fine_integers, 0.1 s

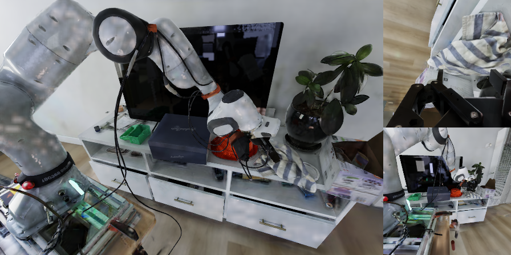R 497 -608 149, 32 -46 -83, 82 57 0, 75. Camera -94 -582 640, 71 43 -55, 48 -87 -6
49725,-60763,14925,11997,22972,-3671,7489

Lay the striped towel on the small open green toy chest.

51419,-62487,11367,12028,23014,-3617,4527
